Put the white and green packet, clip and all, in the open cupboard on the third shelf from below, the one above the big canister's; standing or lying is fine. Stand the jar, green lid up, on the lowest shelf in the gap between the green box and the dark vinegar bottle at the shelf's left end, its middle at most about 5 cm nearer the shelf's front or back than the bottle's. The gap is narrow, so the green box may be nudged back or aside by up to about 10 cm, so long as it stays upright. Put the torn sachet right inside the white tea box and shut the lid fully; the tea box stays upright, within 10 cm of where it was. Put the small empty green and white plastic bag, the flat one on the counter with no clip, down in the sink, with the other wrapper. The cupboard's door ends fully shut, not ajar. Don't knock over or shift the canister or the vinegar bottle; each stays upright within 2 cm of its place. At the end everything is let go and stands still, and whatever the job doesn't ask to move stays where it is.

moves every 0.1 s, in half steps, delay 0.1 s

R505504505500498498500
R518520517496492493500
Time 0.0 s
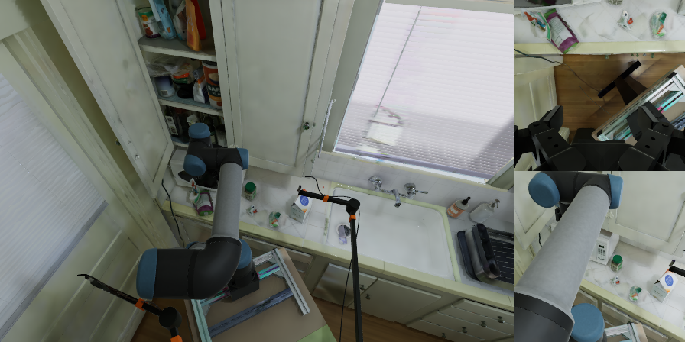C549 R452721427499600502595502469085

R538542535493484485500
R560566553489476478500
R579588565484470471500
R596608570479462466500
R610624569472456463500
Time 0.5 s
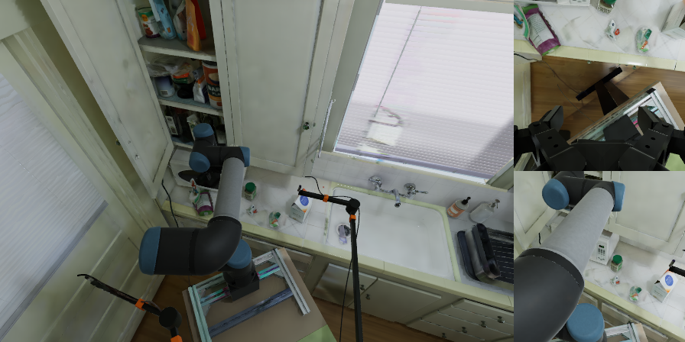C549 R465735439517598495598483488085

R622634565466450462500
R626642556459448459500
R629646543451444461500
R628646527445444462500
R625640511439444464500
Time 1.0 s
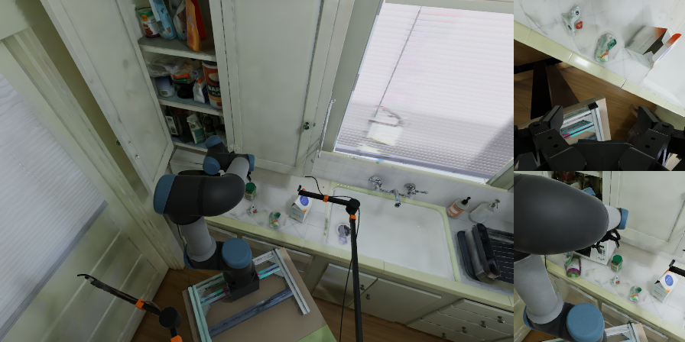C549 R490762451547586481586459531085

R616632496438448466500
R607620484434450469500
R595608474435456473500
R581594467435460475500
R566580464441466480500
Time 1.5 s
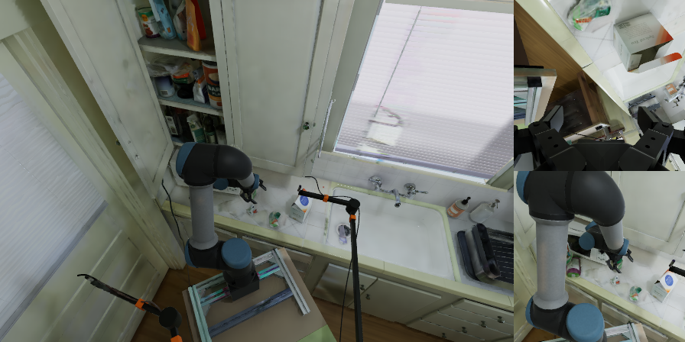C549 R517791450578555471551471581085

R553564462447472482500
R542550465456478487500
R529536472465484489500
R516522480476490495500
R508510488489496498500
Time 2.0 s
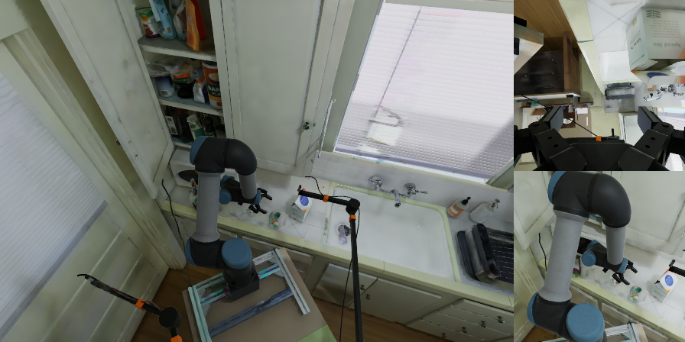C549 R525801445588538470535493593085

R502504491
R501502494
R500502492
R501502494
R501502494
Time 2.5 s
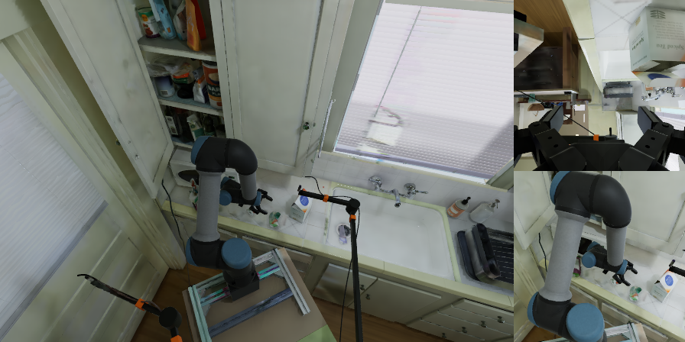C549 R526802444588537470534496594085

R499502496
hold
R506506507
R519516531498498502500
R539530561499496504500
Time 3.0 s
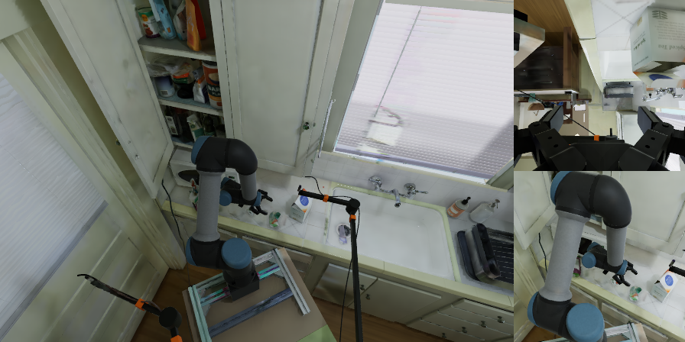C549 R526802444588537470534496594085

R561542587499494506500
R578550598499494506500
R587554596497492505500
R589554586496492503500
R584548570496492501500
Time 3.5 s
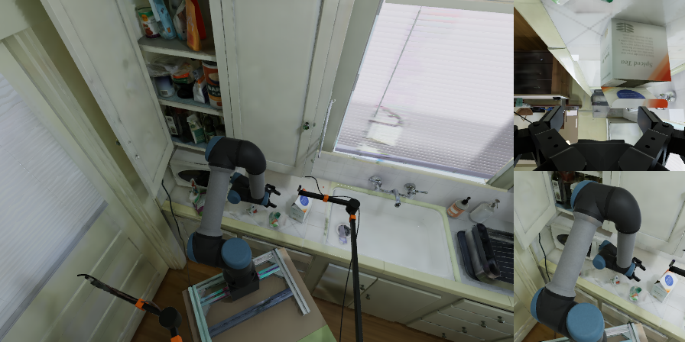C549 R543814465588540474529499596085

R570538551
R545524530
R521512514
R505504505
hold
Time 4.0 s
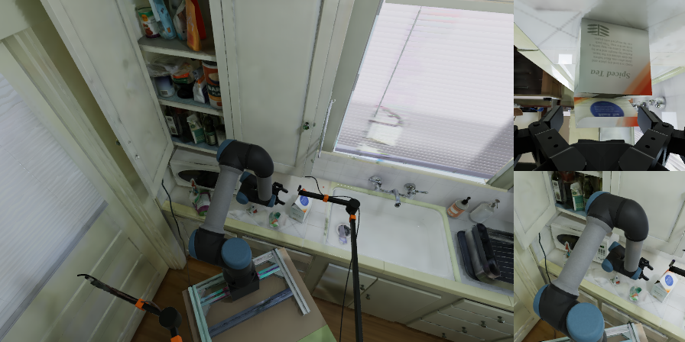C549 R552819472588540475527500596085

hold
hold
R509500504500498500480
R518500507500498500480
R524500509500498500461
R524500509500498500476
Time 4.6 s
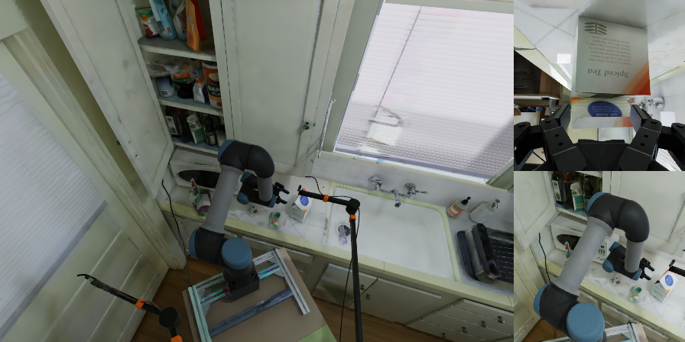C549 R554819473589540476526500597066

R524500509500498500460
R526500507500498500475
R528502506500500500461
R529502504500500500475
R530506498500500500476
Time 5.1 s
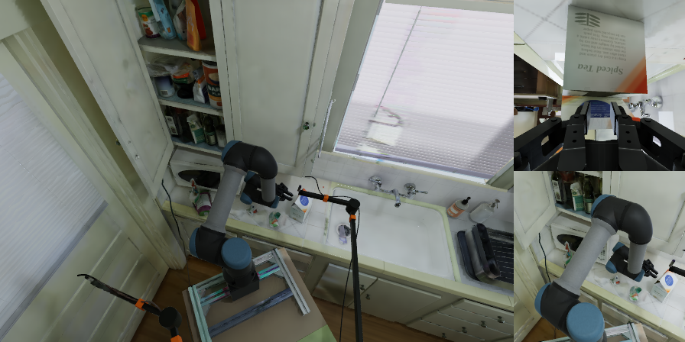C549 R560819474589539477525500597017

R531508492500498502491
R530510488
R528508488
R532490477500502500500
R537472470
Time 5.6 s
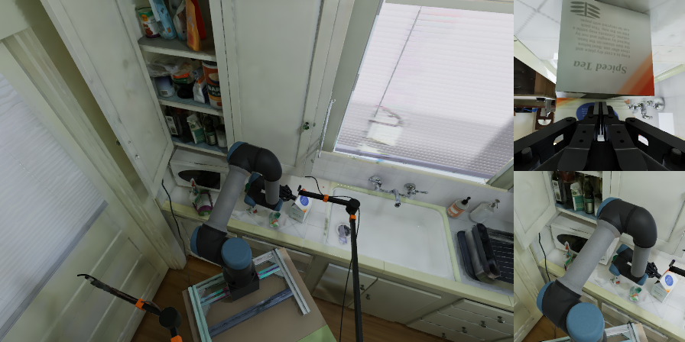C549 R567820471589540477524500597001

R542456457500506500499
R541452453502506500499
R535464460502506500499
R526478470502504500499
R522488477
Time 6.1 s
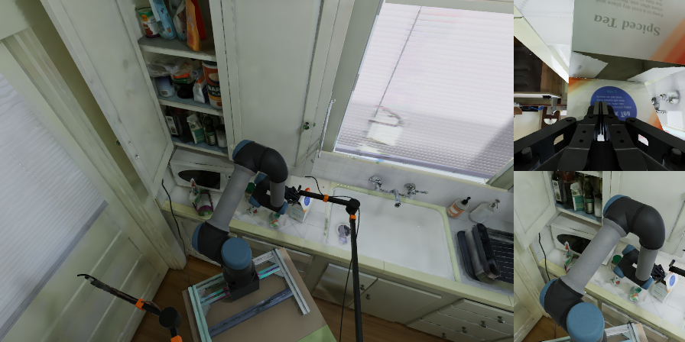C549 R575813463588540474528500596001

R524488477500504500499
R517490484
R518494486
R519494484
R524498477502502500499
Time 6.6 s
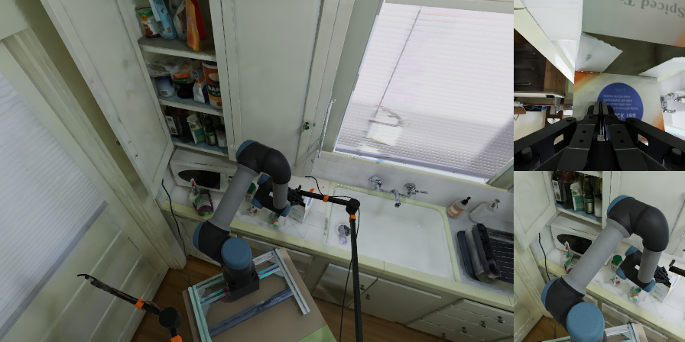C549 R579812458587540472530501595001

R516500480
R474482493500502500516
R436460505500500500516
R427454505508498511528
R447464499519496521517
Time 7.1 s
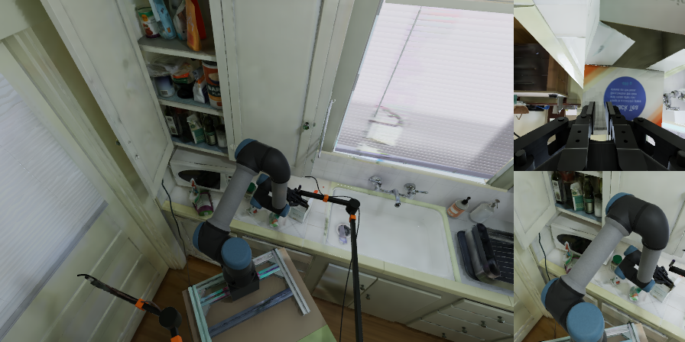C549 R575808456587541472531500595016

R464474493525494530527
R470476492526494529515
R474476491526494529526
R475476489526494529514
R473476489525494530526
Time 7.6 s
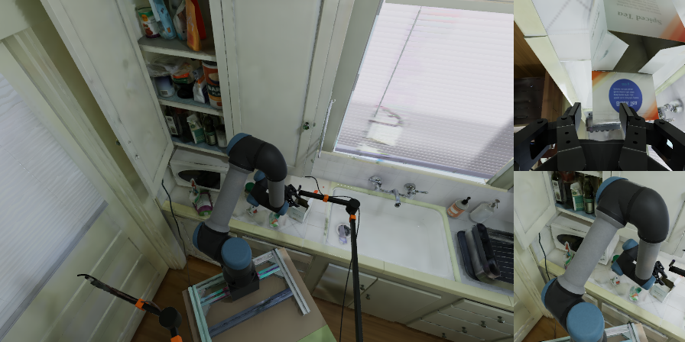C549 R567804455577562484528490595051

R473476489524494528515
R474476491526494527527
R473476489526494529515
R484482493516496519513
R493488497508498509500
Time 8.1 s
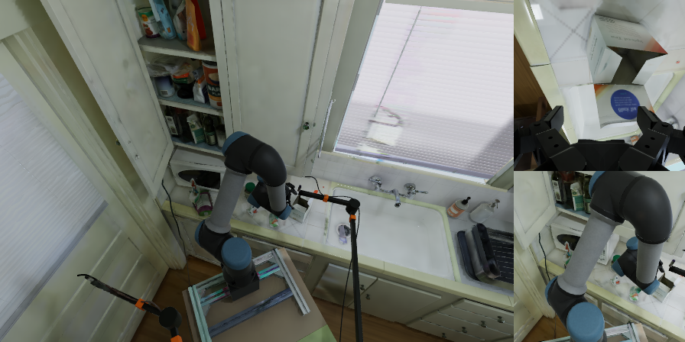C549 R561799452561579501527478594084

R500494500
R500496500
hold
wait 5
R495508503502502502500
R476534513510506510500
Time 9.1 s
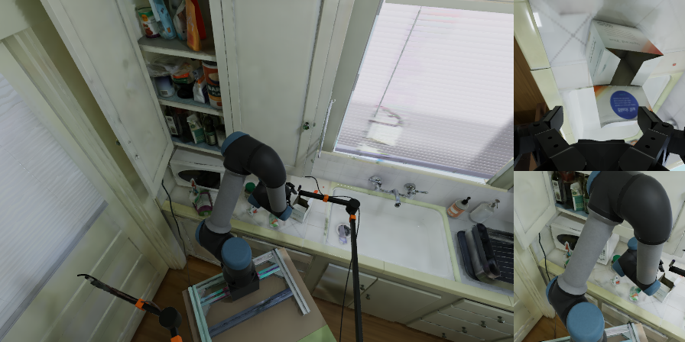C549 R560798452559581503528476593085

R450570527521510524500
R420604539531516541500
R393624545537522552500
R370632543537530562500
R351630539537536568500
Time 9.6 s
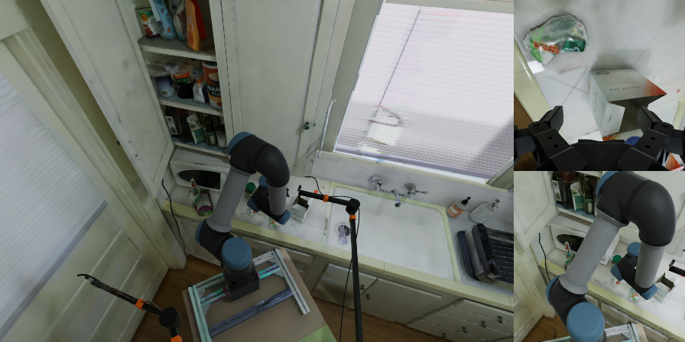C549 R543819460534592517549467581085

R341616533531538573500
R340598525525540572500
R350578517519536570500
R369558509513534561500
R396540503508526549500
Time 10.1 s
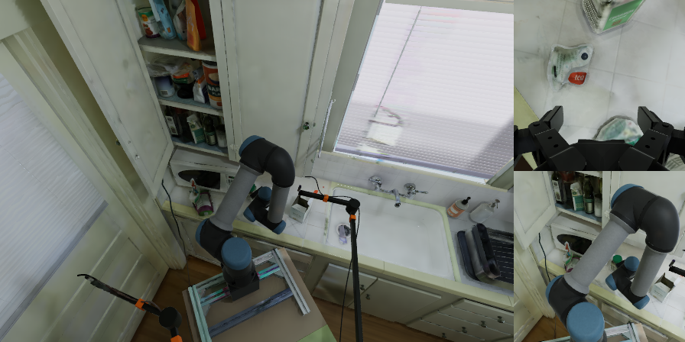C549 R512838466494595532580486558085

R434524499502518530500
R467514499499506515500
R489506498
R495504497
R496502499
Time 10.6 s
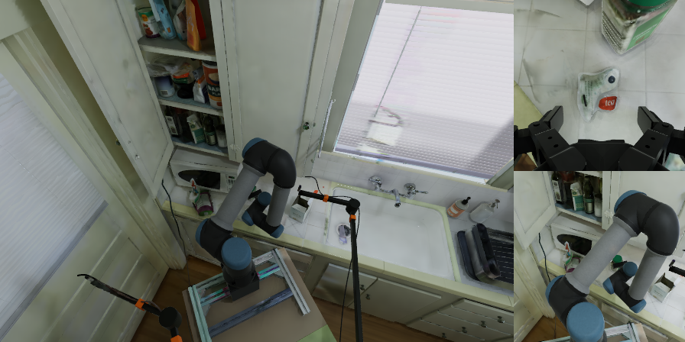C549 R502842466480592535587500550085

R498502498
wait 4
R492526512
R481574535
R474596542
R481566528
R493522507
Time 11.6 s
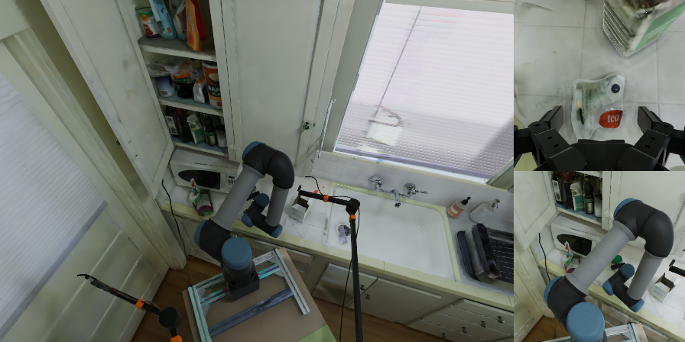C549 R498855472479592535586500550085

hold
hold
hold
R502498502502500500487
R500498500502500500487
R500500500500500500480
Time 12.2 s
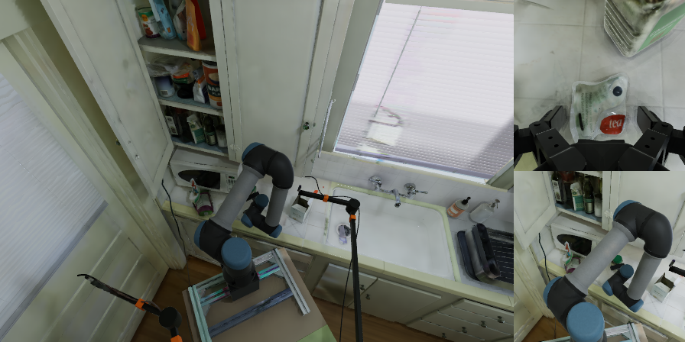C549 R498855472480591535586500550078

R500502498500500500492
R500500500500500500490
hold
R500500500500500500495
hold
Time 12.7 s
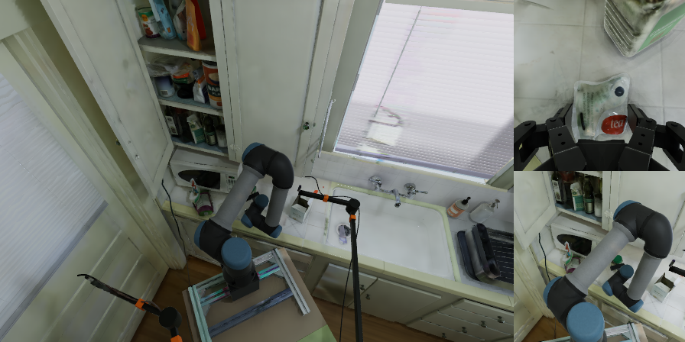C549 R498855472480591535586500550061

hold
hold
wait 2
R500498500500500500494
R500498500500500500494
R510464488500500500486
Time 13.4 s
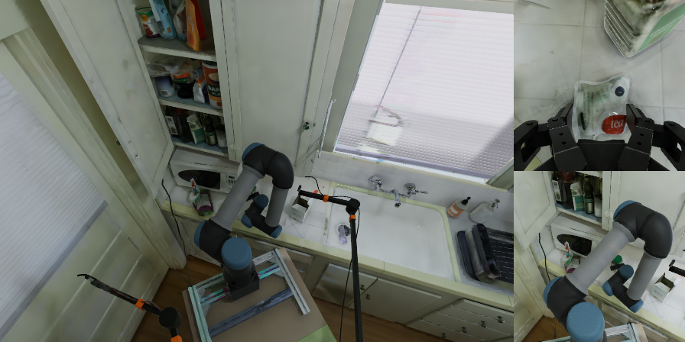C549 R498855472480591535586500550058

R522430477500500500488
R545414472493494487488
R562426475486486474488
R577436478483480465490
R579438477483478465490
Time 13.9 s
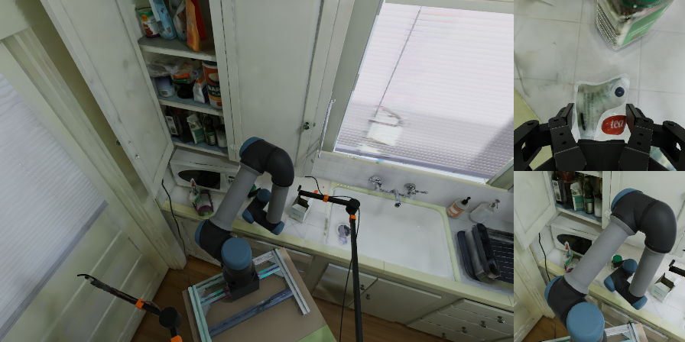C549 R508840466489595528582493556057

R581438479483480465490
R583440477480480463490
R583438479480480463490
R582438481483478465490
R582438481483478465490
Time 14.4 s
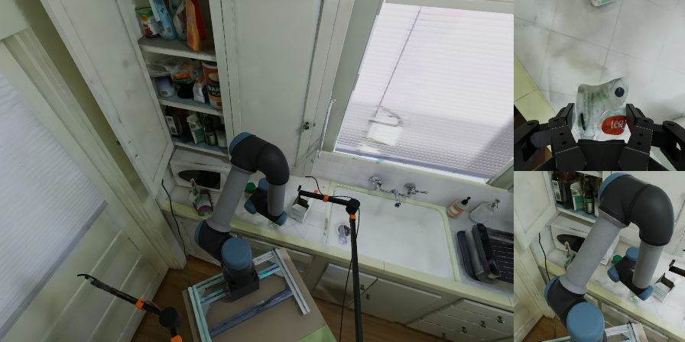C549 R524829462510598514570483569057

R582438481483478465490
R584438481482480463490
R584436483482480463490
R584436483482480463490
R586434482483480465490
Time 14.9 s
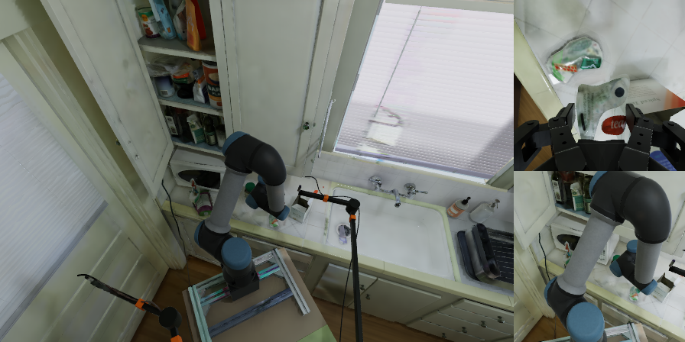C549 R542816457536593504552477582057

R586434482483480465490
R586434482483480465490
R555456491489486476490
R526478497496494489490
R505496503
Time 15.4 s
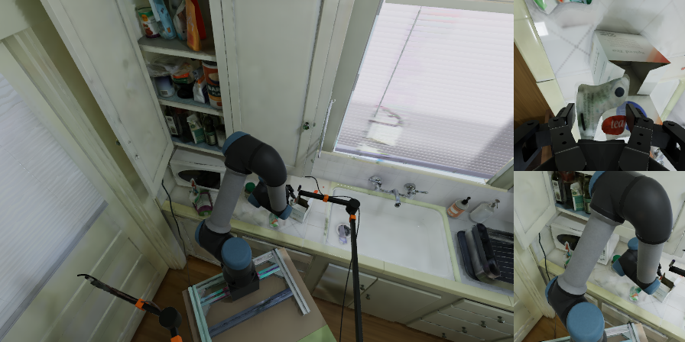C549 R558804453556583500534477591057

hold
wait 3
R512500508497496495490
R540504524487486478490
R569510545473476459490
R577518556462472443490
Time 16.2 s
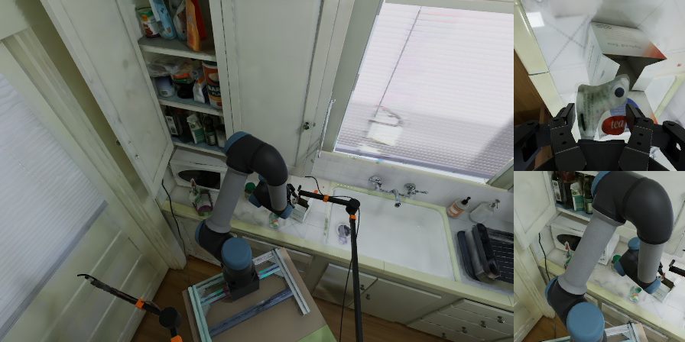C549 R563803456563578499528479594057

R562522551455476442490
R537526533459484449490
R515520515471490467490
R503512505487496484490
R498504500
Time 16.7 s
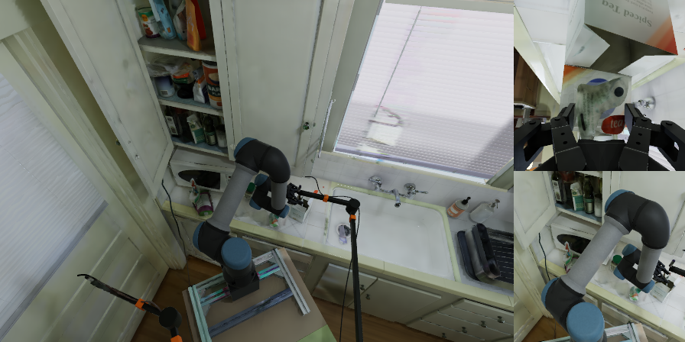C549 R574808464588548492509500600054

R496502503
R496502501
R496502501
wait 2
R502514502500502502490
R507524505500506502490
R511532506501508504490
